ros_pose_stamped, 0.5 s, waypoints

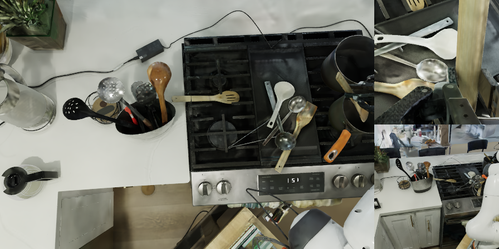R 263 -658 245, 63 17 -75, 38 -92 11, 23. Camera 422 -114 942, 16 -15 -98, -69 -73 0
pose: {position: {x: 0.2626, y: -0.6581, z: 0.2449}, orientation: {x: -0.914, y: -0.202, z: -0.350, w: 0.015}}
gripper: {position: 0.0231}

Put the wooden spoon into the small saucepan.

pose: {position: {x: 0.2465, y: -0.6712, z: 0.1939}, orientation: {x: -0.916, y: -0.208, z: -0.344, w: 0.004}}
gripper: {position: 0.0000}
